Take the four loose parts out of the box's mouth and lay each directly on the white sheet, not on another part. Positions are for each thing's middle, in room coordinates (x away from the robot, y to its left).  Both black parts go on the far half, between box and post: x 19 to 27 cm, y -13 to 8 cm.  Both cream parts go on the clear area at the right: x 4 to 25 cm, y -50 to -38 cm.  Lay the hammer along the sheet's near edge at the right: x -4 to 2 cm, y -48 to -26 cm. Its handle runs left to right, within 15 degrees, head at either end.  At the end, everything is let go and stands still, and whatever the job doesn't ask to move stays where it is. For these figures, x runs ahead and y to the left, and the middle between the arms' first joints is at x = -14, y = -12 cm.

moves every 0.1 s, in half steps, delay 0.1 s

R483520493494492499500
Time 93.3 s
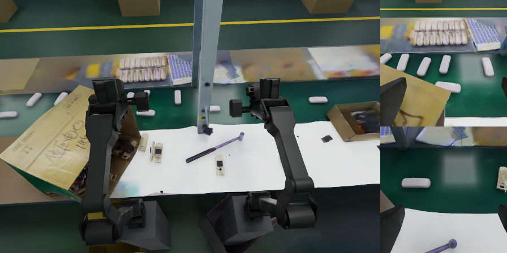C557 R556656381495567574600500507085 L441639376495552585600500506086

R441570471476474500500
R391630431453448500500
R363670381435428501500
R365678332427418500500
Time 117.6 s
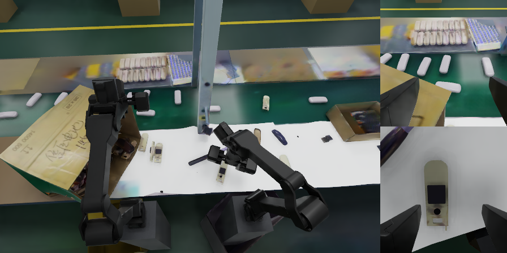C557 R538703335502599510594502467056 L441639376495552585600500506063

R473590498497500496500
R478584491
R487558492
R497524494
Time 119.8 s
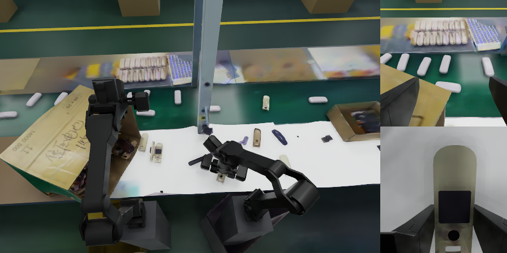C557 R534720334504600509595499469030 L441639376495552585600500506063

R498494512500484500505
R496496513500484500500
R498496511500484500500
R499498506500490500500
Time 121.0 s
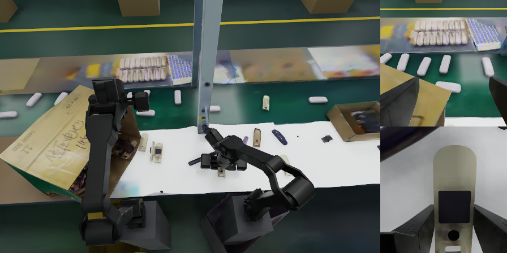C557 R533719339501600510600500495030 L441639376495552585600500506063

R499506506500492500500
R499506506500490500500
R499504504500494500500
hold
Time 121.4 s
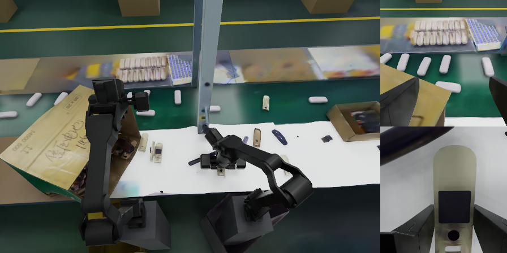C557 R532720340500600510600500501030 L441639376495552585600500506063

hold
hold
hold
R500498500500500500526
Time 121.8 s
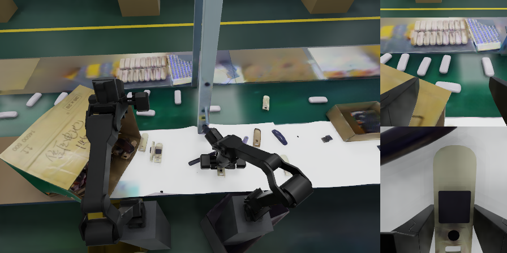C557 R532720340500600510600500501030 L441639376495552585600500506063

R500498500500500500526
R500488502500500500517
R500480500
R498476500
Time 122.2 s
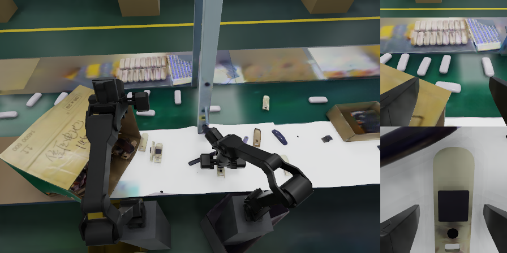C557 R532718340500600509600500501055 L441639376495552585600500506063

R500476500
R500474500
R502474500
R500484498
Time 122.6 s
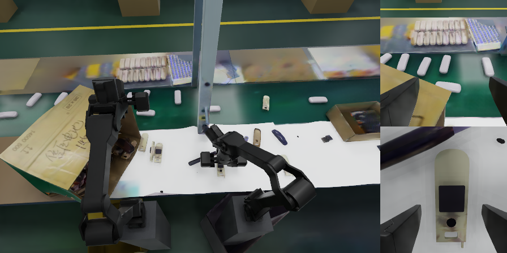C557 R532713341500600509600500501055 L441639376495552585600500506063

R500494500
hold
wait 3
R515494506502514500500
R541484517502544502500
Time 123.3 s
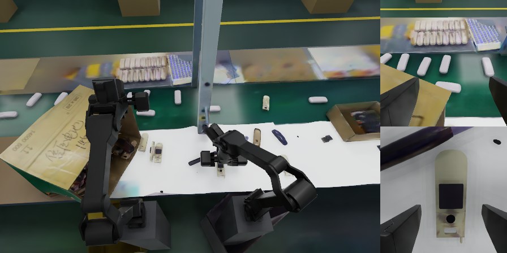C557 R533712341500600510600500499055 L441639376495552585600500506063

R548482520503552504500
R530490511501530504500
R508498501
hold
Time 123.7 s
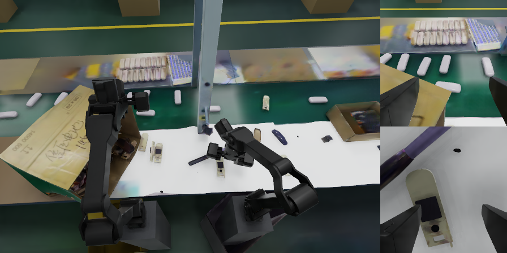C557 R539710344501599511597501475055 L441639376495552585600500506063

hold
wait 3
R503496506500506498500
R512486524498524498500
R524474547494548499500
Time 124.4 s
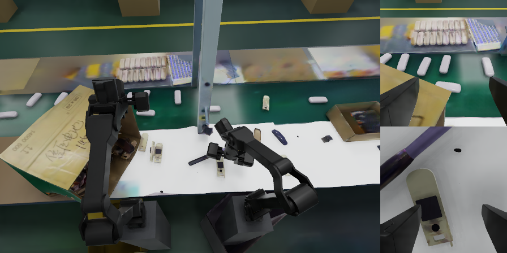C557 R540709345502600510595501470055 L441639376495552585600500506063

R541466564493568497500
R552466568491578497500
R560470569491580497500
R561474563493574497500
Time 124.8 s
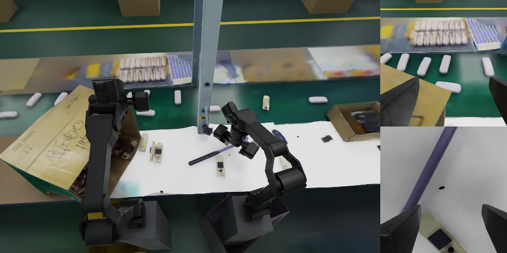C557 R549703358508600501569496427055 L441639376495552585600500506063

R553480548493560495500
R533488529495538497500
R514496512498516498500
R505500503
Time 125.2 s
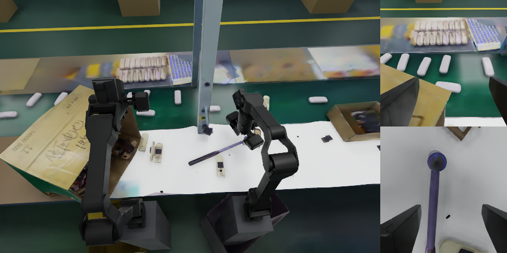C557 R557700365510599495544491411055 L441639376495552585600500506063

hold
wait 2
R485536507496504499500
R461606510489512498500
R456626505487514496500
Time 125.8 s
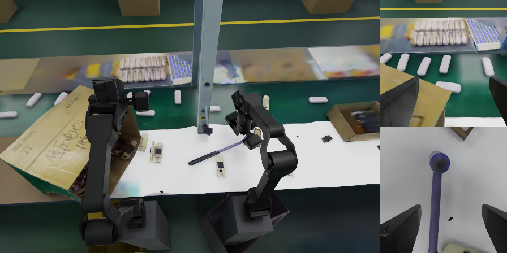C557 R555705365511599493543489410055 L441639376495552585600500506063

R477574498491508497500
R494516501
hold
hold
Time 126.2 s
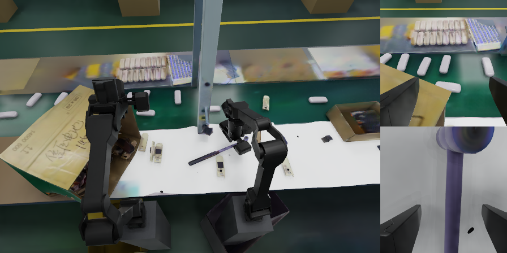C557 R551718366512599488538484409055 L441639376495552585600500506063

hold
hold
hold
R500500500500500500460
R500500500500500500460
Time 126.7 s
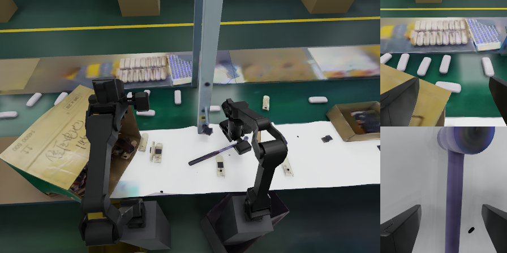C557 R551718366512599488538484409049 L441639376495552585600500506063

R500500500500500500460
R500500500500500500480
R500500500500500500490
R500500500500500500490
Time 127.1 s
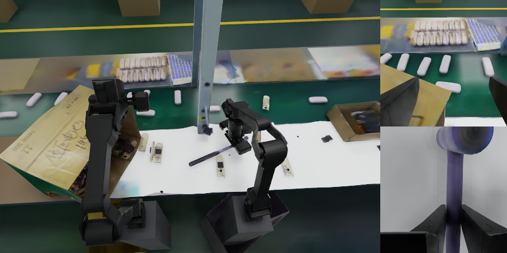C557 R551718366512599488538484409011 L441639376495552585600500506063

R500474500500500500490
R500426500
R500410498
R499448496
R500488498
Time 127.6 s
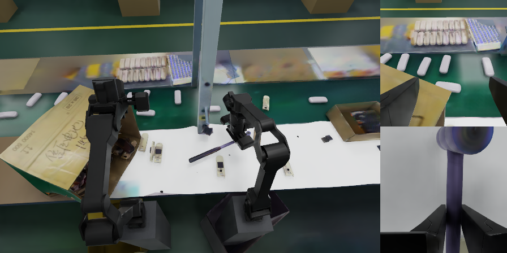C557 R551706365512598487538483409011 L441639376495552585600500506063

hold
hold
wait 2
R513500492500502500490
R545502476500508500490
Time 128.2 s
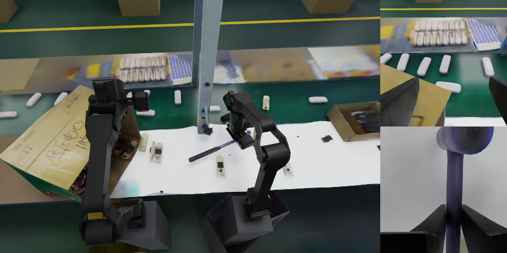C557 R551706365512598487538484409011 L441639376495552585600500506063

R583506448498514500490
R606512420496520501490
R610522395496522501490
R599528376496524503490
